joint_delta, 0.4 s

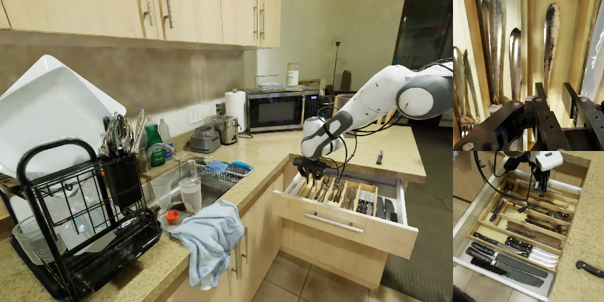R joints -14 65 -12 -75 6 142 61, 671 -319 -80, 1 -15 -99, 99 12 -1, 24. Camera 324 675 498, 63 -69 -37, -75 -66 -6

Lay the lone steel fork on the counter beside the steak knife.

R494531503533505498519499
